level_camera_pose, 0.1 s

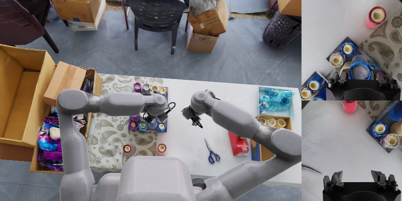R 230 1143 325, 0 100 0, -65 0 76, 70. L 26 1141 318, 1 100 0, -76 1 -65, 49. Camera 1326, 1 93 36, 100 -1 0
R558786331500600500435500576070 L507785330501600500424501435049

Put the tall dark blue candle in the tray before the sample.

R557786331500600500435500576070 L507795329500600500424500435028
